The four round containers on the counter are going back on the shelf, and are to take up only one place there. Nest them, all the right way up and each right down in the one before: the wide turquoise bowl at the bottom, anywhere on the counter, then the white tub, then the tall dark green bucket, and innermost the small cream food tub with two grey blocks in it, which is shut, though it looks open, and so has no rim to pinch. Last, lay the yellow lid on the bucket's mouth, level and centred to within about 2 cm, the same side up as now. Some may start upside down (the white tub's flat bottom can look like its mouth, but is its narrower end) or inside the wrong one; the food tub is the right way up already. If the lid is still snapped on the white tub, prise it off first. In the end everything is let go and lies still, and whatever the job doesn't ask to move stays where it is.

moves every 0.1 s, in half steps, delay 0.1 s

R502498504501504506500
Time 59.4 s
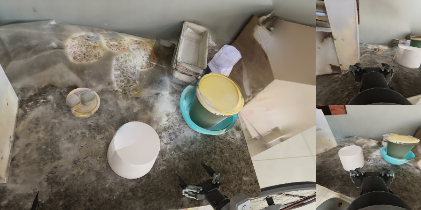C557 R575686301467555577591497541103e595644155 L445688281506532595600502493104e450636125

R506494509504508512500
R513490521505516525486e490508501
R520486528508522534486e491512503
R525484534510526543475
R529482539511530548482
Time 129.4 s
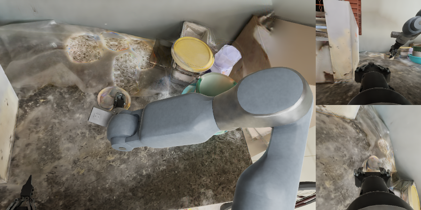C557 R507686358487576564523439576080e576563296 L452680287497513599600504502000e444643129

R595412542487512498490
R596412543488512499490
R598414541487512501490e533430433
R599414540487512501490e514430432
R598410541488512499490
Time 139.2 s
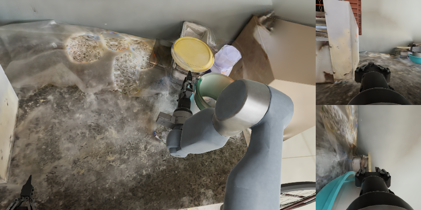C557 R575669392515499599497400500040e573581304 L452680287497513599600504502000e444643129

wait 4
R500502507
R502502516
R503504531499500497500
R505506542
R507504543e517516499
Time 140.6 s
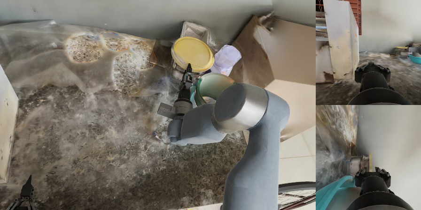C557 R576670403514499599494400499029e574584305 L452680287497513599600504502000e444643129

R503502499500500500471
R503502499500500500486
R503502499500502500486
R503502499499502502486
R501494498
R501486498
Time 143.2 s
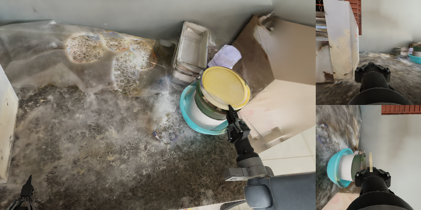C557 R604653348482503598495400502014e623561261 L452680287497513599600504502000e444643129

R503492502
R501494503
hold
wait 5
R501506496503498499490
R501512488506498499490
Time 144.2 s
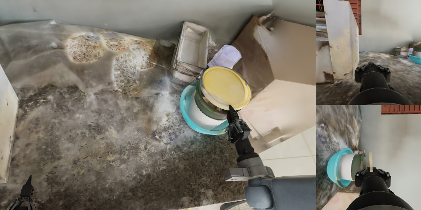C557 R604653348481501598494400500014e628565256 L452680287497513599600504502000e444643129

R503526481507498500490e548554457
R501532477508498498490e559568441
R509528487507500500490
R506524494
R503518499
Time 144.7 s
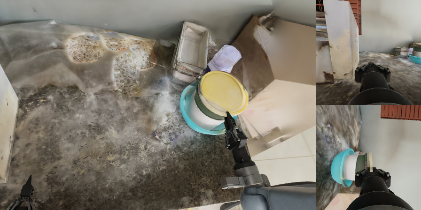C557 R604659344480496598494400494014e635575249 L452680287497513599600504502000e444643129

R501518498e521528466
R498510499500500500505e520524463
R503504499
R502502501500500500514
R501508498500500500512
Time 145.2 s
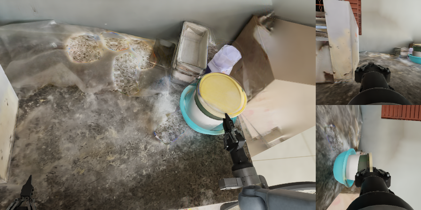C557 R604661344480496598493400495016e638579245 L452680287497513599600504502000e444643129

R500506486500500500515e507508486
R500508471499502502508e506502484
R498504470499502502495
R498502474499500502491
R501502488500500500478
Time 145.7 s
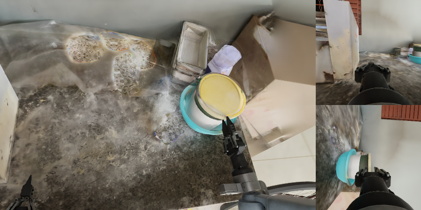C557 R605662339480496598493400494020e639580243 L452680287497513599600504502000e444643129

R501504498500500500483e506506484
R502504511499500502483e509512479
R504502522499500502492
R501498527
R501500527
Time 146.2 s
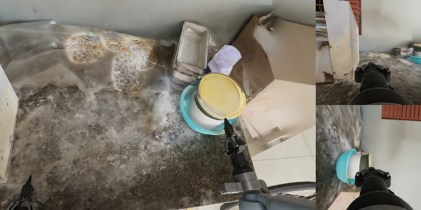C557 R605662343480496598493400495000e640581241 L452680287497513599600504502000e444643129

R501500524
R500500522
R499500504
R499500490
R500498468496500499514
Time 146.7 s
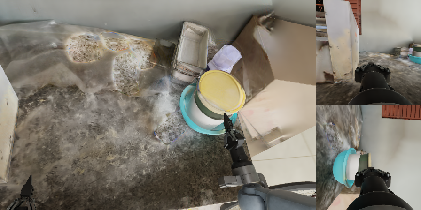C557 R605662344480496598493400495001e637577241 L452680287497513599600504502000e444643129

R497494450490500501507
R494486433477500502519
R492478425464500503514e436358517
R489474437468498500520e439376498
R493478450477500502512
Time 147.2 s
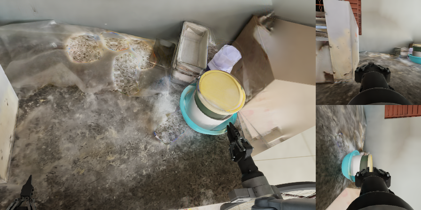C557 R605657330480516597493401515025e629559245 L452680287497513599600504502000e444643129

R496490473489502502507
R497498491
R497504498
hold
hold
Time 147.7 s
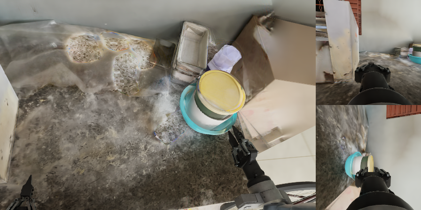C557 R604656328480519596494402518029e625551245 L452680287497513599600504502000e444643129

hold
hold
hold
hold
hold
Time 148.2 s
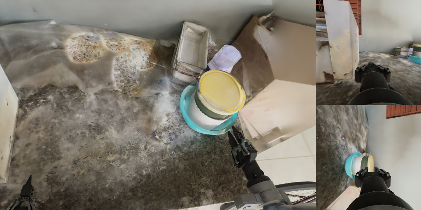C557 R604656327480519596494402518029e625552245 L452680287497513599600504502000e444643129

hold
hold
hold
hold
hold
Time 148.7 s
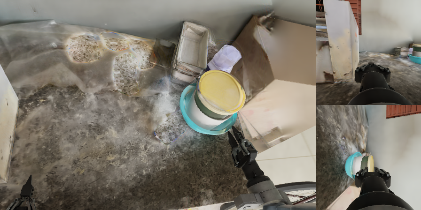C557 R604656327480519596494402518029e625552245 L452680287497513599600504502000e444643129

hold
hold
hold
hold
hold
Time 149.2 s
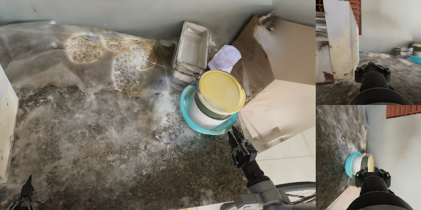C557 R604656327480519596494402518029e625552245 L452680287497513599600504502000e444643129

done
